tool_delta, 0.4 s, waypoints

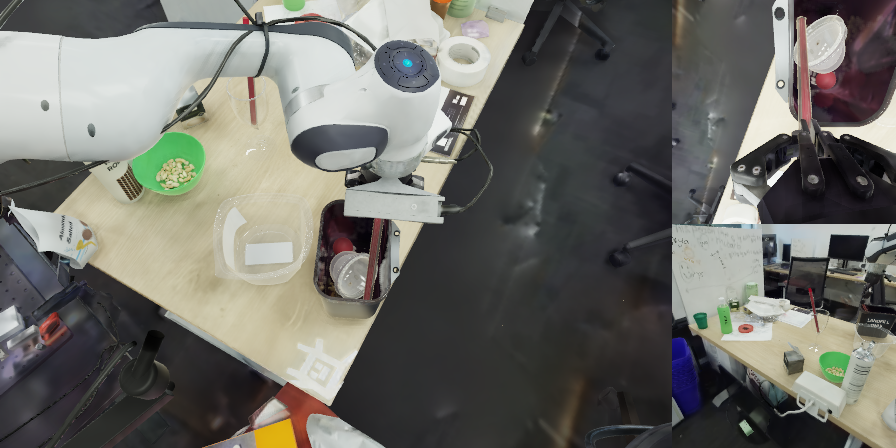R 84 659 383, 2 99 10, -99 1 11, 8. Camera 845, 1 89 46, 100 -1 0

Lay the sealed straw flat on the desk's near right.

R630504425501521499501
